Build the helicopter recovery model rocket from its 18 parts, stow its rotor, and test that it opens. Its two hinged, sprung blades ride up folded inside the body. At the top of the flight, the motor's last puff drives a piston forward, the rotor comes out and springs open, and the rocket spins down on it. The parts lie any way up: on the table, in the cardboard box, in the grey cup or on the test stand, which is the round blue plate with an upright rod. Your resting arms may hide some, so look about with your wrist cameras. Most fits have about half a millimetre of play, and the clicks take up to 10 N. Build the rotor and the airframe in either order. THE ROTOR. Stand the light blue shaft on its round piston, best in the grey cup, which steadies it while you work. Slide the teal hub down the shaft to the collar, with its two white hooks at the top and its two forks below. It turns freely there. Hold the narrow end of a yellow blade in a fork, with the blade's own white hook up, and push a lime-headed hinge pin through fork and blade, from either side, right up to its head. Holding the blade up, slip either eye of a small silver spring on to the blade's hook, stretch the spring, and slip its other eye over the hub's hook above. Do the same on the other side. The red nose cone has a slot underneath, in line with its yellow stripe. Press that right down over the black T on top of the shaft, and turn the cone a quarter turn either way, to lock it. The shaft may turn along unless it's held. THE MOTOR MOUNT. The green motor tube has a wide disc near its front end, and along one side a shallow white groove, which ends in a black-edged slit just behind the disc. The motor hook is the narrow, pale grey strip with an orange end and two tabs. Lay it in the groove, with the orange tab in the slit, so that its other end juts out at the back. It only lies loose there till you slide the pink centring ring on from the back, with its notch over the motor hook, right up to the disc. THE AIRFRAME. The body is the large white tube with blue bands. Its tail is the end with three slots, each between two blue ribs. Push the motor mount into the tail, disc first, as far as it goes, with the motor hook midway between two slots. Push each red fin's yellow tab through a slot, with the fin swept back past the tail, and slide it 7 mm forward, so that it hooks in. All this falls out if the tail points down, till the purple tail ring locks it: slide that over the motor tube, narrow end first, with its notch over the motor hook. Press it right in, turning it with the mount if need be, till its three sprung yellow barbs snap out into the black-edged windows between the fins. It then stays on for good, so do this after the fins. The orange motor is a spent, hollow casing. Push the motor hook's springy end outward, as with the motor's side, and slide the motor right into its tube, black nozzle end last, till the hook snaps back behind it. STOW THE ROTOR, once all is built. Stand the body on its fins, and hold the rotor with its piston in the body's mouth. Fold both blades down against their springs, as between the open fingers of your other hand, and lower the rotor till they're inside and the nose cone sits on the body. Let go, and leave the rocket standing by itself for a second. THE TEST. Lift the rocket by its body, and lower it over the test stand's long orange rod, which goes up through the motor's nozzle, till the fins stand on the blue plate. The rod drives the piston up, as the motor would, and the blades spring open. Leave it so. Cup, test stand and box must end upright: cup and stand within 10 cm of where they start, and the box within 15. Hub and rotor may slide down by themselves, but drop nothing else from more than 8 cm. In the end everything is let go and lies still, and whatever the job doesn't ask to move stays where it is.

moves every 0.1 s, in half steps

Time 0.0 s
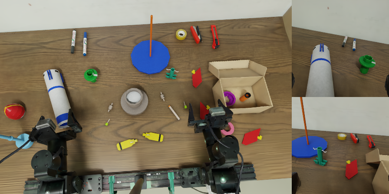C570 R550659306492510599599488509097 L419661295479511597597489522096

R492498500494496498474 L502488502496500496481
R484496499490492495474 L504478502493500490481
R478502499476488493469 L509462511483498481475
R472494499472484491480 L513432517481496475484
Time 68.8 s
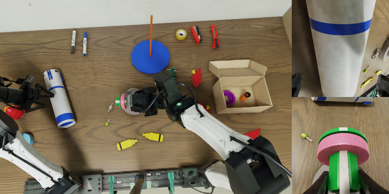C570 R482670309419556520496460592030 L395688317566574511569434532080

L528472503488504529508
L534466500484506539506
L528468495482500547508
L518480495483496551506
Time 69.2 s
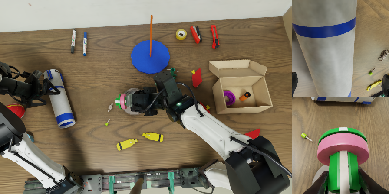C570 R482670309419556520496460592030 L400685319551586504581450531090

L510494497485490553500
L506502498487486555500
L504508500491482556500
L504512502495480556500
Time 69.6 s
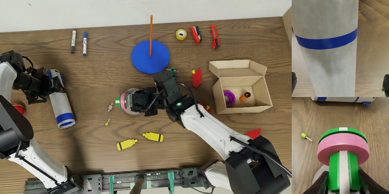C570 R482670309419556520496460592030 L402687322526597502591475533092

L496520500499480550500
L488526495502480542500
L487520487500482530500
L491514484497486518500
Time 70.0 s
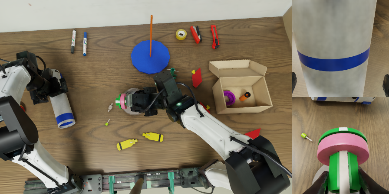C570 R482670309419556520496460592030 L401693323508600503592492539092

L497508490499490512500
L500510494500494508500
L504514492498496504500
L507518490
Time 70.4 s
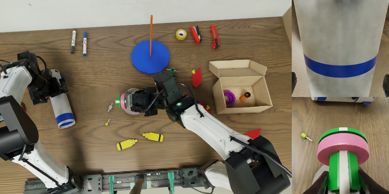C570 R482670309419556520496460592030 L400694324505600504591494540092

L507524490
L507528488496496502500
L507526486494496502500
L505524486494498502500
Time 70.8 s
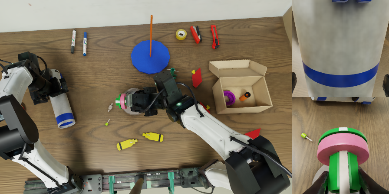C570 R482670309419556520496460592030 L399696325504600505591494541092

L505518488494498502500
L505516488
L505514488
L505512490
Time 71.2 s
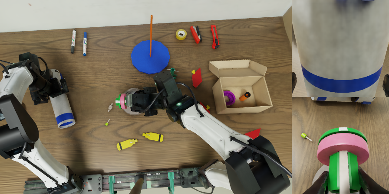C570 R482670309419556520496460592030 L399697324504600504591495541092

L505512490
L505510490
L507510490
L504508492
L504506494
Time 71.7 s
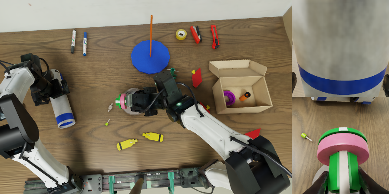C570 R482670309419556520496460592030 L400698323504600502591496541092

hold
hold
hold
L500498502502500500460
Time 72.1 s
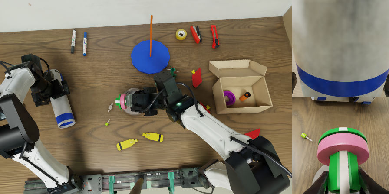C570 R482670309419556520496460592030 L400698323503600502591496542081

L500498502502500500460
L500498500500500498460
L500498500500500500460
L500498500500500500460
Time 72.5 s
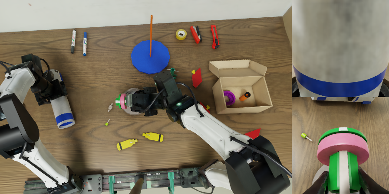C570 R482670309419556520496460592030 L400698323503600502591496542069

L500498500500500500460
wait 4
R509496518496508496490
R518492539494516492490 L500502500
R520472569493526486490
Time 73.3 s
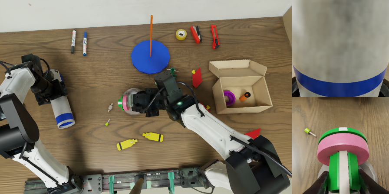C570 R485672310423561519497466594030 L400698323503600502591496542069

R515446595495532484490
R508446587501528488490
R514444585501530484490
R522448583493534480490
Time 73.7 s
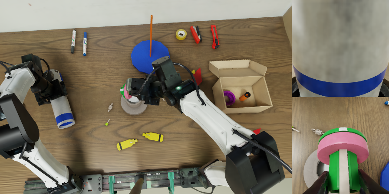C570 R487666320433570525507473596030 L400698323503600502591496542069

R518454577499530484490
R526444579503532484490
R536444572495534478490
R529450566499528482490
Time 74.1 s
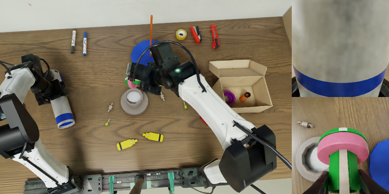C570 R491660328446579529518477596030 L400698323503600502591496542069

R530446570505532482490
R537450562499534478490
R505464554503524484490
R472480547510512493490
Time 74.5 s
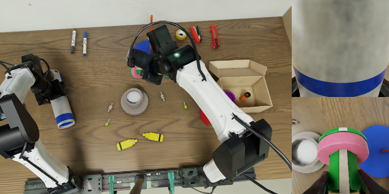C570 R494654335458584533528477593030 L400698323503600502591496542069

R472494529508506496490 L495472510506500502490
R475494519508502498490 L493444520512500505490
R483484519508500500490 L491440524514500505490
R487480519510500503490 L511424521520512501490
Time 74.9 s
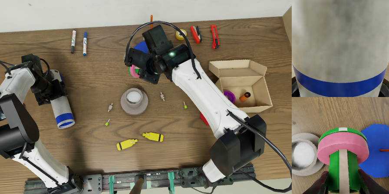C570 R493656336460585534529477593030 L400698323503600502591496542069

R485480517508500502490 L531408516524524497490
R487482515508500502490 L541390524536536498490
R487486511506500500490 L549390525542542498490
R492494506 L551396521542546500490
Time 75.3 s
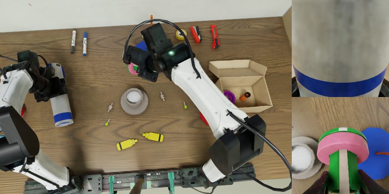C570 R492654338459584536529474592030 L405687324504599514596492528069

R496496504 L549404521542544500490
L539420518534536500490
L533428514530532502490
L531434512528528501490
